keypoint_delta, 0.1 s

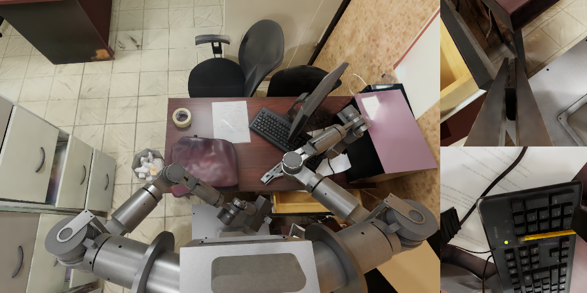R 578 1149 364, 0 100 0, -71 0 -71, 96. L 258 1262 8, 62 74 -25, -53 16 -83, 0. Camera 1259, -1 95 32, 100 1 0

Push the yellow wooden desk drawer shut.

L500501500500499498500499498
